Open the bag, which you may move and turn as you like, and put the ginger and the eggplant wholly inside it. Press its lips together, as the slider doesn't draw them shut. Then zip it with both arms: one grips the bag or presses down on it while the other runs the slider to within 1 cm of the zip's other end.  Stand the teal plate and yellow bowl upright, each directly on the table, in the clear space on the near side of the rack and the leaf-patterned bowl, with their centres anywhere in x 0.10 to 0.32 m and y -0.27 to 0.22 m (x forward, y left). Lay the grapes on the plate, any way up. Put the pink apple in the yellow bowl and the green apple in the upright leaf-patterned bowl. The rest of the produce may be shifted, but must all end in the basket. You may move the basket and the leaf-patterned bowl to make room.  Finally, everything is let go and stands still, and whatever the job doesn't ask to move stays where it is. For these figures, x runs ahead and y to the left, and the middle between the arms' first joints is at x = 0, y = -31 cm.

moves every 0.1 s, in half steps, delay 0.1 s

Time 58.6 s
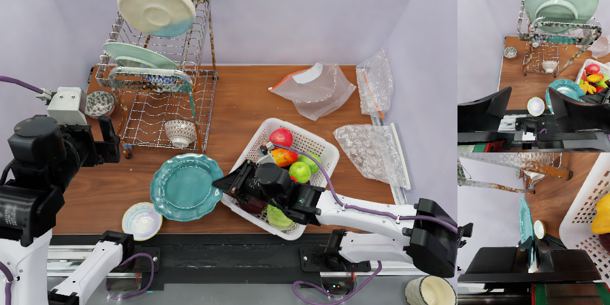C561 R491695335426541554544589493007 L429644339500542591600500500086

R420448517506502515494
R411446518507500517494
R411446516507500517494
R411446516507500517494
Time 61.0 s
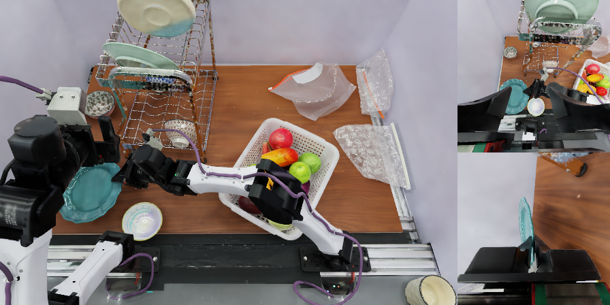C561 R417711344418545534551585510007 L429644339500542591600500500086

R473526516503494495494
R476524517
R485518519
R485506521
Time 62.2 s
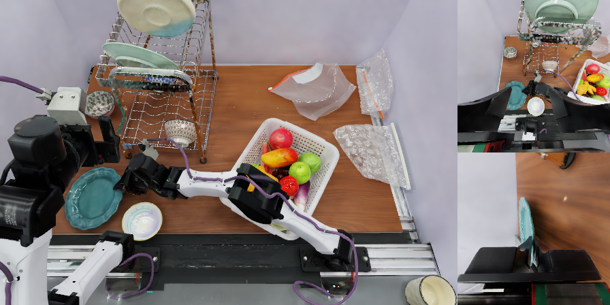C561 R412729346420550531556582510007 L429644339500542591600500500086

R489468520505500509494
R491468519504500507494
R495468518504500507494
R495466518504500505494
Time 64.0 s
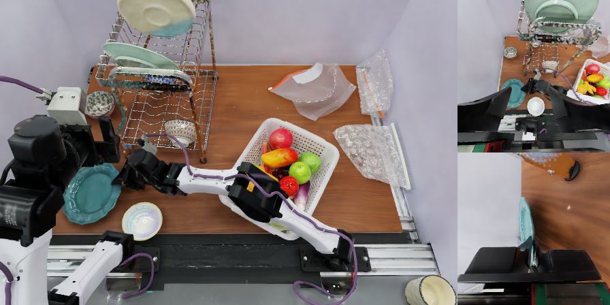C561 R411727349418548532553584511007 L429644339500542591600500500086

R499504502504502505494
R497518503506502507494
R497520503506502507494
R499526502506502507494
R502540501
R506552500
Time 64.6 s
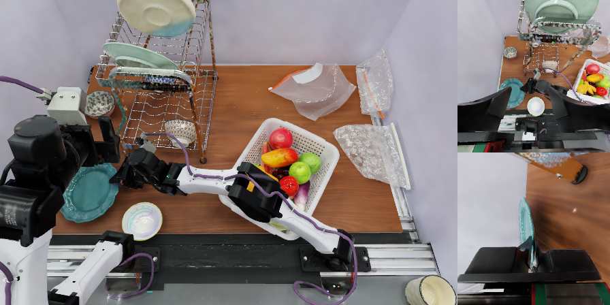C561 R410725350416543533550586513007 L429644339500542591600500500086

R506558500
R506560500501502496514
R506564500
R508570500500502494509
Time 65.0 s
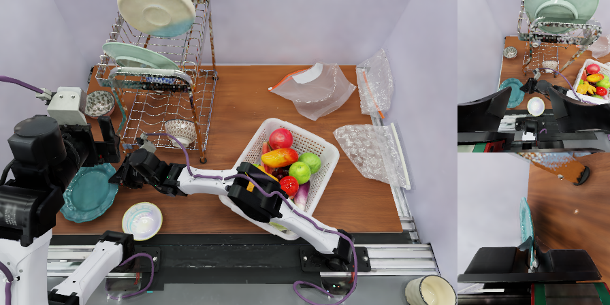C561 R409724350415540534547587514013 L429644339500542591600500500086

R514588498499502488500
R515600496497502484504
R517610495497502482505
R519614494494502481500
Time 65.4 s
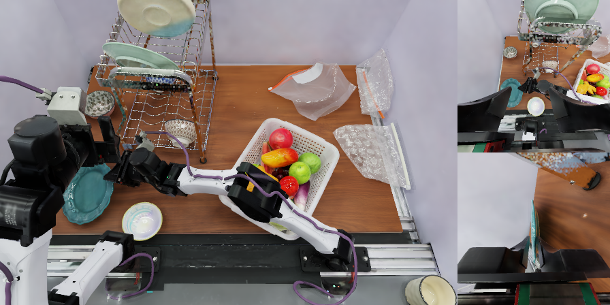C561 R408721350413535534543589516021 L429644339500542591600500500086

R521614494494502479500
R521610494494502479500
R521606494496502478500
R521604494496502478500
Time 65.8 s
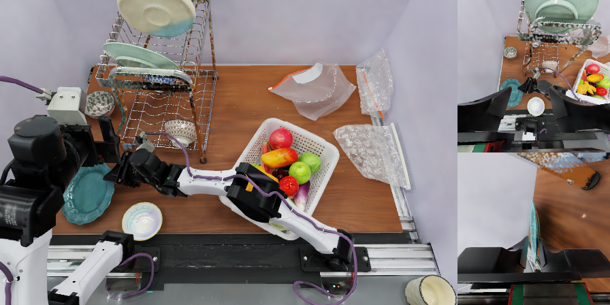C561 R408722351413535534543589516023 L429644339500542591600500500086

R521606494496502478500
R521600494494502481500
R521582492495500483500
R515550496497500488500
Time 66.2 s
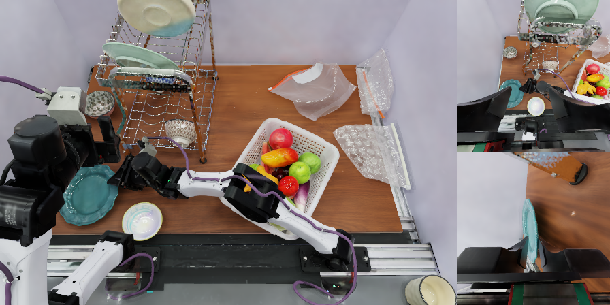C561 R409731350415540534547587514023 L429644339500542591600500500086

R506512498
R500490500
R500490500
R500490500
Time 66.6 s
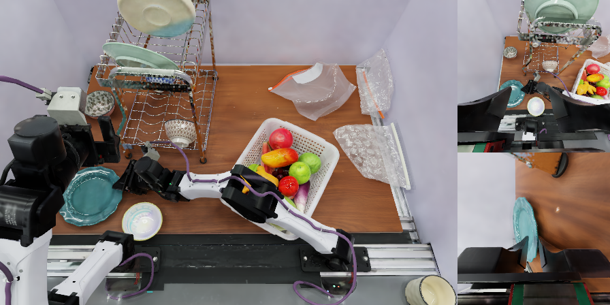C561 R411736349416544533550586513023 L429644339500542591600500500086

R500490500
R500490500
R500490500
R500492500
R500492500
R500492500
R500492500
R500492500
R513492500
R525490499
R539490499
R546486501
R543472506
R539462505502500506500
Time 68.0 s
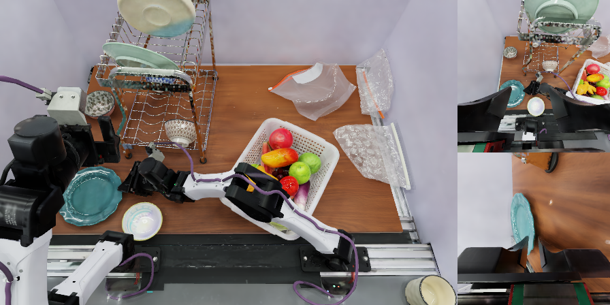C561 R416735347418546533553584513023 L429644339500542591600500500086

R530432510502500508500
R524408512502500508500
R522388512502500508500
R528386509
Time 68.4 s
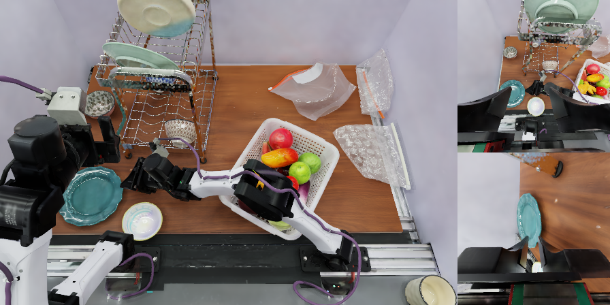C561 R420725347417543534550585514023 L429644339500542591600500500086

R542400502501496496500
R556418498502494487500
R573452493514488475507
R584480488523480466507
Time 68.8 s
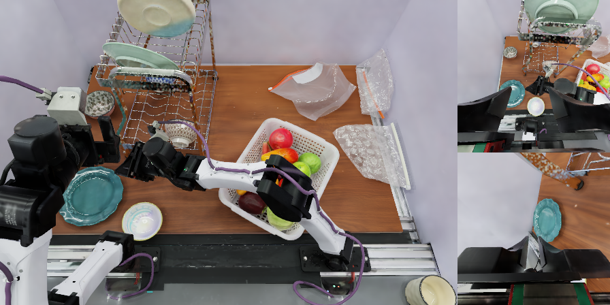C561 R424702347415539535547586519024 L429644339500542591600500500086

R597508484531474457512
R605522482537472454507
R611526480540470451511
R611522480542468452507
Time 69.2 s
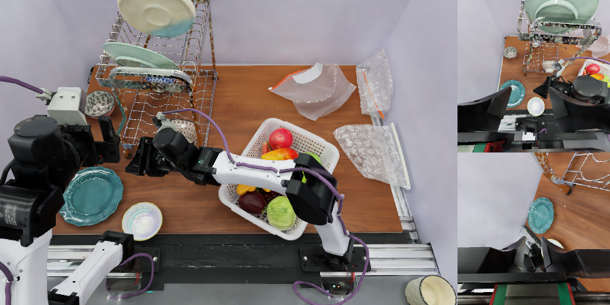C561 R437694345418545534556574537036 L429644339500542591600500500086

R612516484542468452512
R615518487542470452508
R633522492537478449515
R651524497534484446510
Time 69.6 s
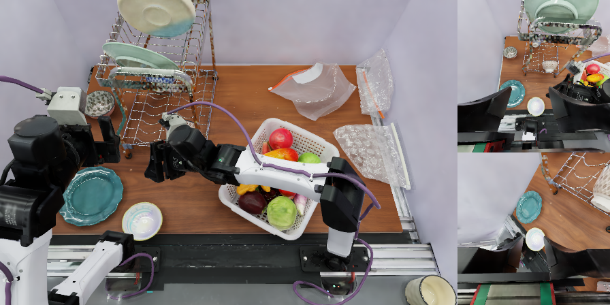C561 R452689341421552533560553560050 L429644339500542591600500500086

R676526505529496442518
R692524515526504440512
R702530520524510439519
R703538526521512438511
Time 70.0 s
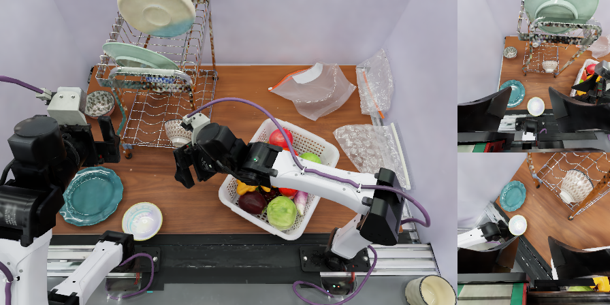C561 R476683340431560540566530569071 L429644339500542591600500500086

R690550538514522442513
R675558549507530446506
R651566560498542457505
R631568564490552467500
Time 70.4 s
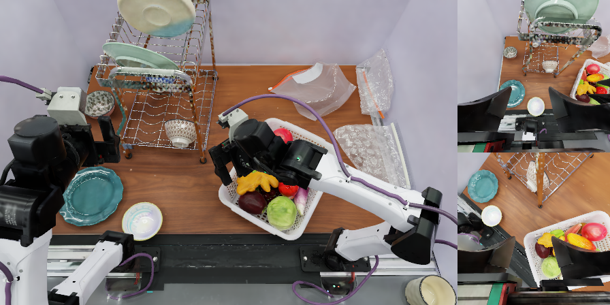C561 R503682345448566554577509564085 L429644339500542591600500500086

R618568570485558477500
R611564572483562484500
R607560575484564488500
R605560575483566490500
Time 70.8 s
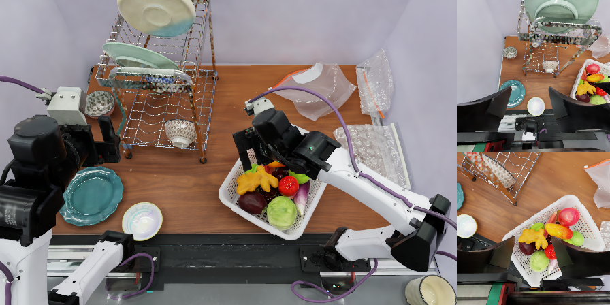C561 R521686356469571563591503541085 L429644339500542591600500500086

R599566573483566492500
R594572572481566493500
R581580570483558492500
R570588567484550494500
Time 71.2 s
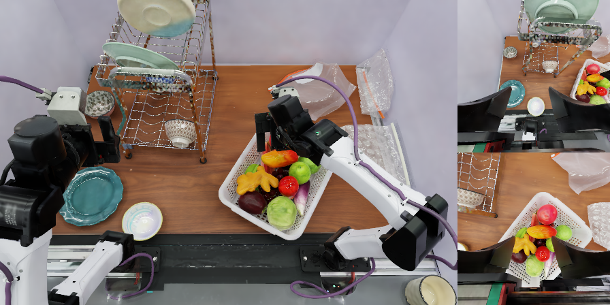C561 R536689367490574567599503512085 L429644339500542591600500500086

R546606564488534495500
R526622561491522496500
R511604545493512498500
R503572532496508499500
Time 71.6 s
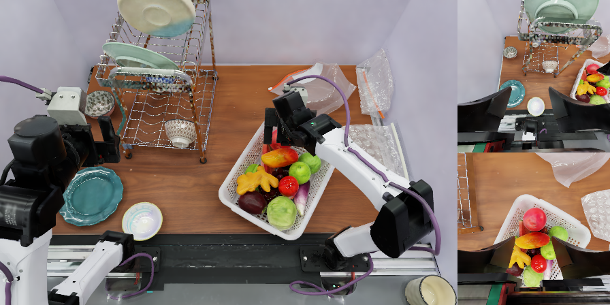C561 R543701375502577564600500497085 L429644339500542591600500500086

R498538523
R499528517
R503532512496504501500
R504534507496504499500
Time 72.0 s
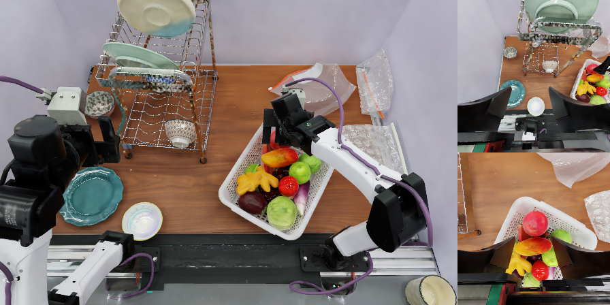C561 R543703377502576565600501496085 L429644339500542591600500500086

R506534505493504498500
R502530501493504498500
R500516500
R500504500
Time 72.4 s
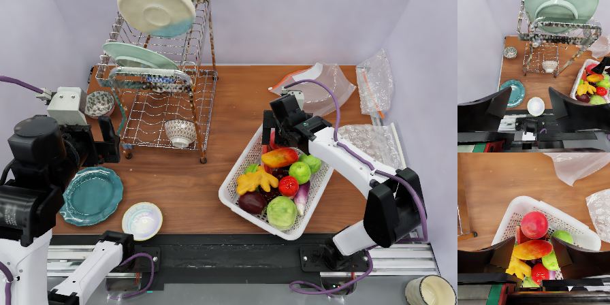C561 R543708378504578563600500495085 L429644339500542591600500500086

hold
hold
hold
hold
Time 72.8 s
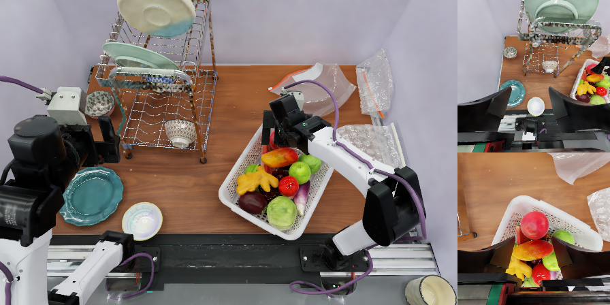C561 R543708378504578563600500494085 L429644339500542591600500500086

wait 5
R506514507
R508532514499498498500
R508544521
R503548524
R495536520
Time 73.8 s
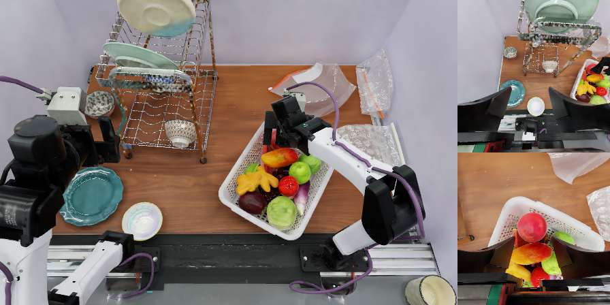C561 R545711380505578563600500491085 L429644339500542591600500500086

R493532519500494500500
R491526519500494500500
R493530519500494500500
R493528512498494501500
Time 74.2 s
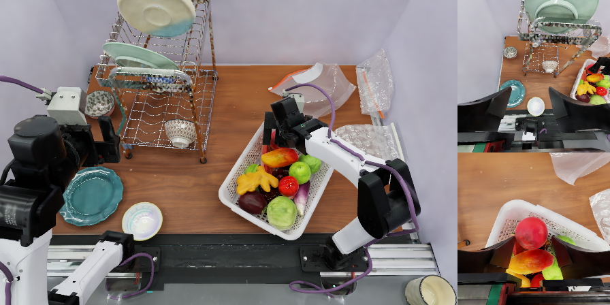C561 R545715382506577563600500491085 L429644339500542591600500500086

R495524510498492501500
R493522510498492501500
R493524510498494501500
R492528509498494501500
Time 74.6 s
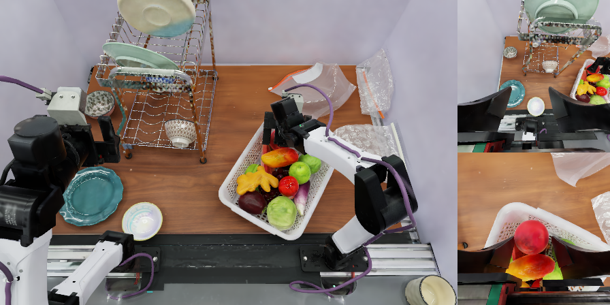C561 R545717384506577563600500491085 L429644339500542591600500500086

R493526506498494501500
R493522506498494501500
R495516506498494501500
R495514504498494501500
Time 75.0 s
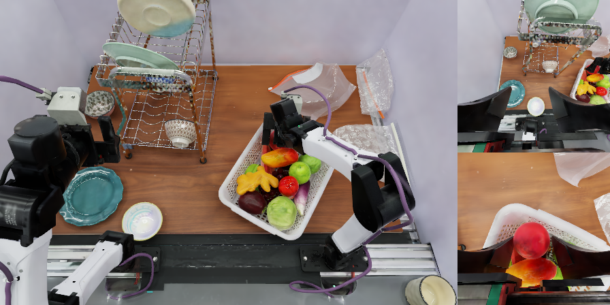C561 R545719385506577564600500491085 L429644339500542591600500500086

R494514502496494501500
R494514500496494499500
R494514500496494499500
R494512500496494499500
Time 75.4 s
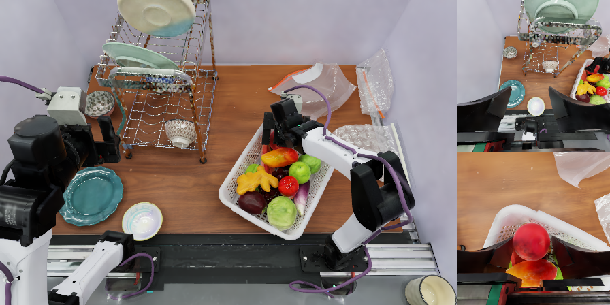C561 R545720385505577563600500492085 L429644339500542591600500500086

R494504500
hold
hold
hold
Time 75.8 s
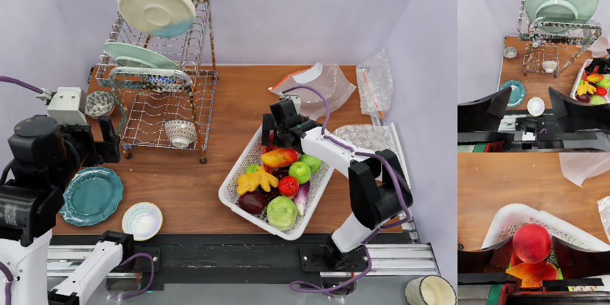C561 R545721385504578563600500494085 L429644339500542591600500500086

hold
R500500500500500500460
R500498500500500500460
R502498499500500500460
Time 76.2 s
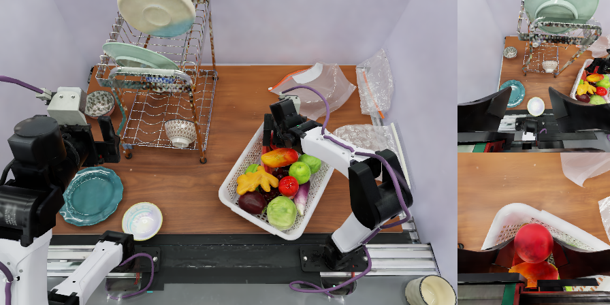C561 R544721385504578562600500494073 L429644339500542591600500500086

R502498499500502500460
R502498499500502500460
R502498499500502500460
hold
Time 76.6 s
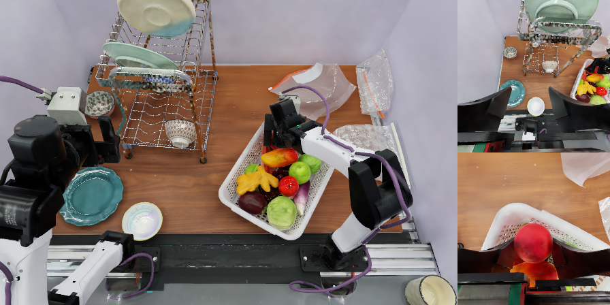C561 R544721385503578562600500495071 L429644339500542591600500500086

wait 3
R502472499504500499490
R502446499506500500490
R499418496508498500490
R496392495511496503490
R490372488512490505490
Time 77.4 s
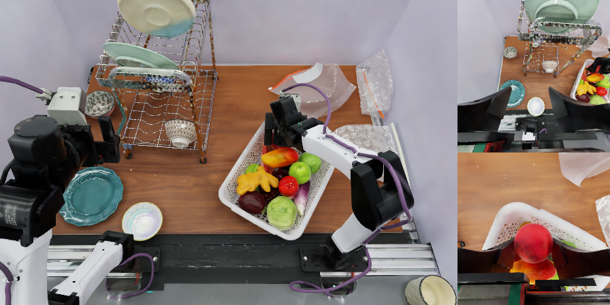C561 R545717385504579562600499495071 L429644339500542591600500500086

R489366478509484508490
R474374460503476510490
R458384443497468511490
R423418414490464515490
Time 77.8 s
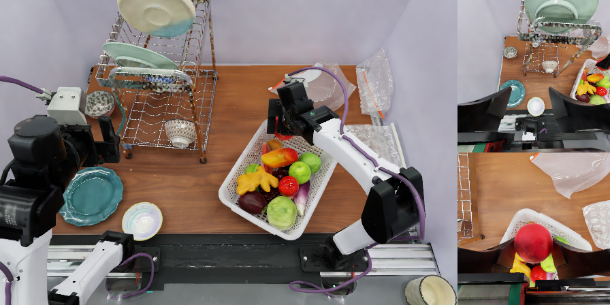C561 R543698383498575566600504499071 L429644339500542591600500500086

R389448391483460520490
R364476369478458523490
R356486363476460526490
R353486368477464528490
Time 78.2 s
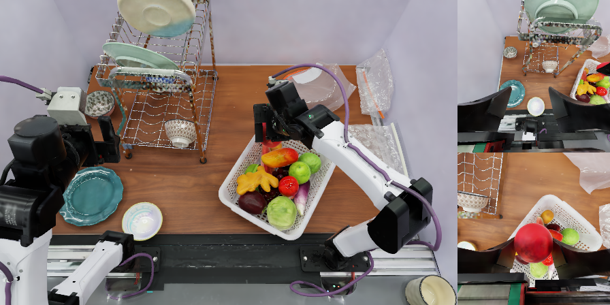C561 R528691369480579558598511519071 L429644339500542591600500500086

R352480372478468531490
R345482383478474531490
R339496393475480530490
R335516405473490522490
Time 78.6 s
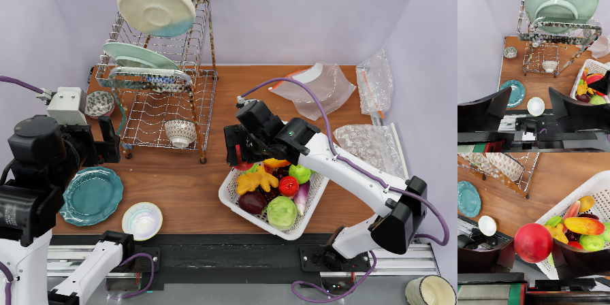C561 R506690350461581544591525534071 L429644339500542591600500500086

R333526413472496519490
R328524423474502518490
R325522428475504520490
R326520432475506522490
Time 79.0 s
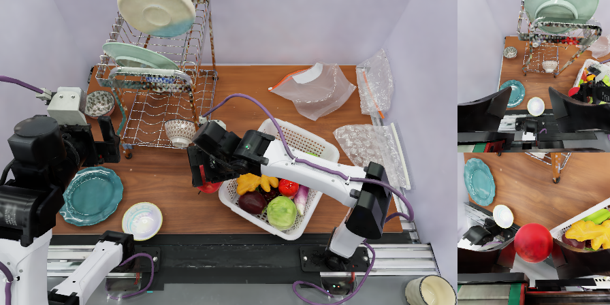C561 R482696336457585530588532535071 L429644339500542591600500500086

R328522433475506520490
R340528438476504517490
R350536442477504515490
R375548449481502508490
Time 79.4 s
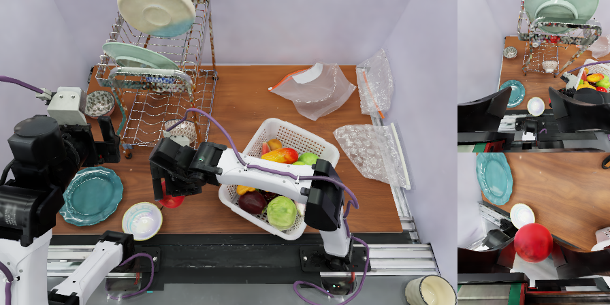C561 R455704327453586520587541529071 L429644339500542591600500500086

R391556457486502502490
R416554462489500499490
R434548467491500496490
R454536472493500496490
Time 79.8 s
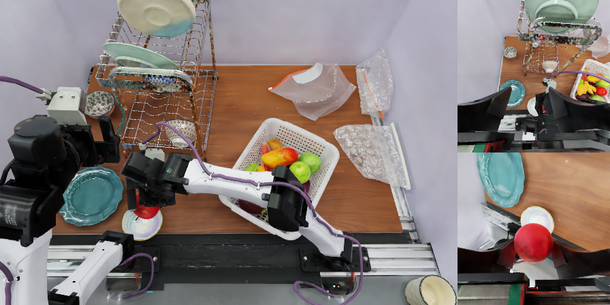C561 R440714323453587516587542526071 L429644339500542591600500500086

R462526476493500498490
R479514477
R489506478
R496500480
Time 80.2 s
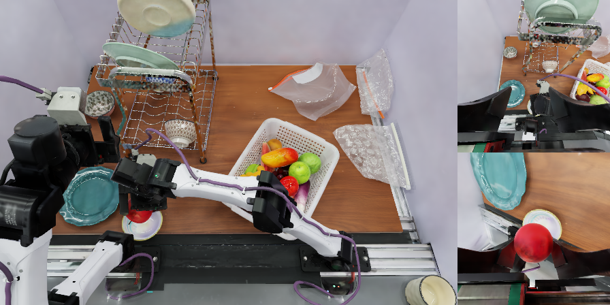C561 R436718322455588516588541524071 L429644339500542591600500500086

R494494481
R492494481
R492494481
R493494483
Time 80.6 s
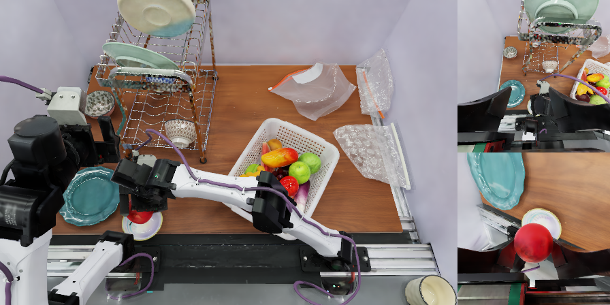C561 R436718322455588515588541524071 L429644339500542591600500500086

R494498487
R496500495
hold
R499500504
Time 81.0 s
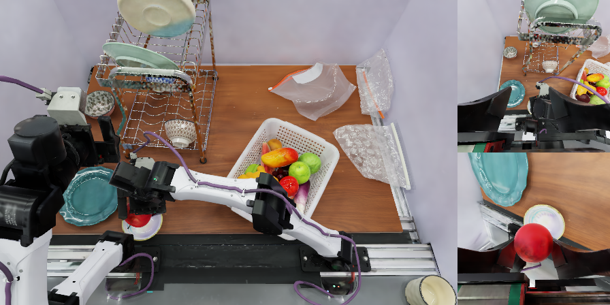C561 R435717319454588514588541525071 L429644339500542591600500500086

R499500504
hold
R499500504
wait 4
R495522506
R494540508
R494546508
R497558505
R499556504
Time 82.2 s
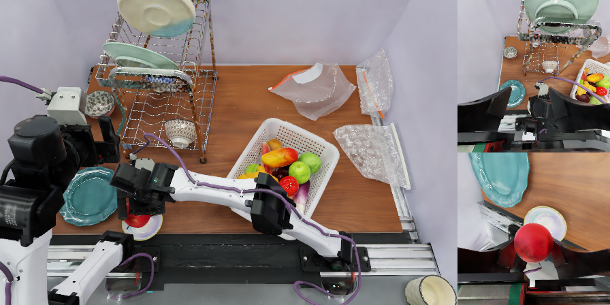C561 R434721319454588514587542525071 L429644339500542591600500500086

R497548505
R497542505
R499532504
R501530504
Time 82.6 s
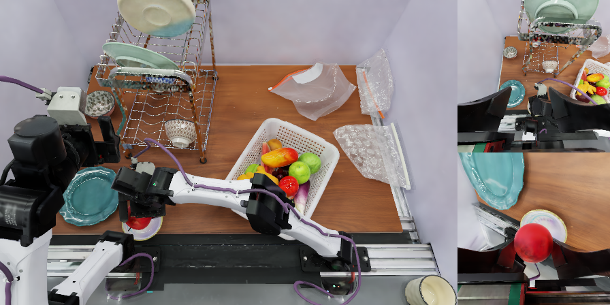C561 R433725320454588514587542525071 L429644339500542591600500500086

R506532505
R506534505
R507534502
R507528504
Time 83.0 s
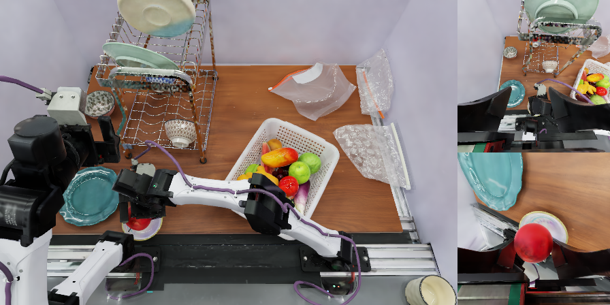C561 R433728320453587514587543525071 L429644339500542591600500500086

R506526505
R507526504
R507522504
R507520504501498498514
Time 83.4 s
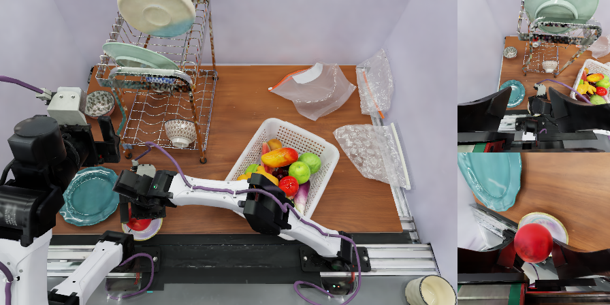C561 R433728320453587514587543525071 L429644339500542591600500500086

R509520504501498498511
R509520504501498496511
R509518504
R507512504
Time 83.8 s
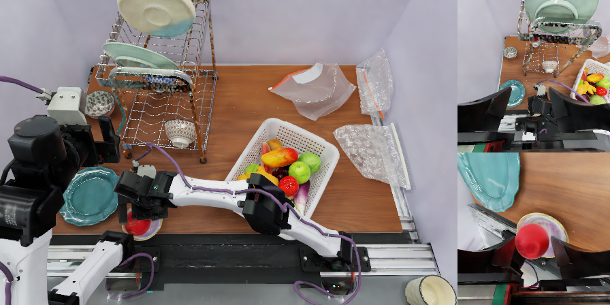C561 R433730320453587514587543525082 L429644339500542591600500500086

R507510504
R507510502
R506508500
R506508500
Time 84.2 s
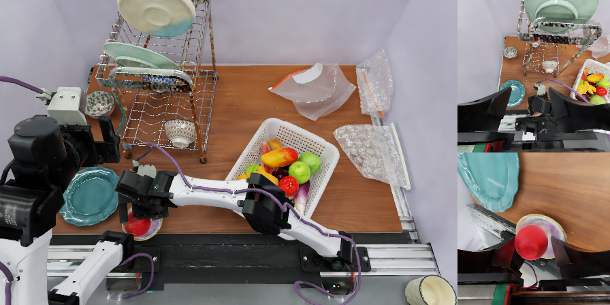C561 R433730320453587514587543525082 L429644339500542591600500500086

R506506498
R506506498
R504506499
R504506499
R504506499
R504504499
R504504501
R504504499
R504504499
R504504499
R504502499
R504502499
R504502499
R504502499
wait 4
R510474497
R515444496
R528416496500502500500
R537386498
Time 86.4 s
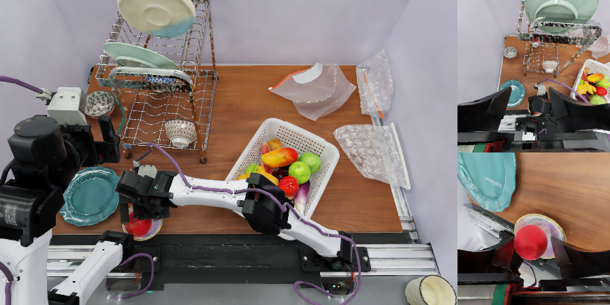C561 R436730320457589513588539525082 L429644339500542591600500500086

R550370506502506508500
R555354517503508516500
R561354530504510522500
R562358540505512526500
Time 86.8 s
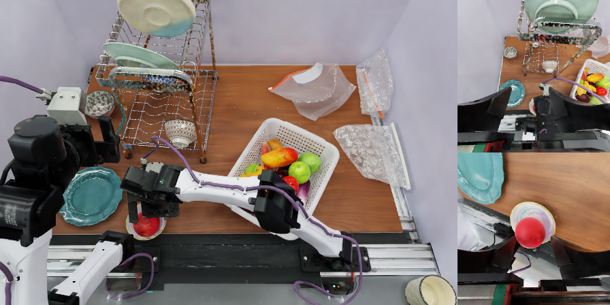C561 R445723319462592512591535524082 L429644339500542591600500500086

R564368542505512526500
R567374537505510526500
R574384532502518522500
R584390530501526518500
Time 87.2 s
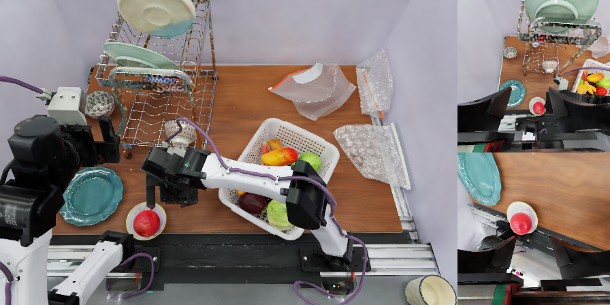C561 R459710325461591516592536518082 L429644339500542591600500500086

R593404527499538511500
R602420527497548505500
R605438525496556499500
R612452526496562495500
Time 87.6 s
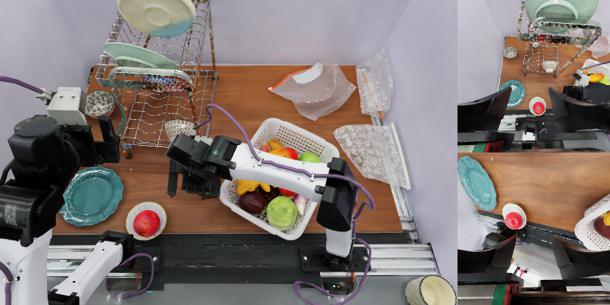C561 R475702329466592520594534503082 L429644339500542591600500500086

R614460527496564493495
R617462528498566492495
R619462528498566492500
R621464527497566490500
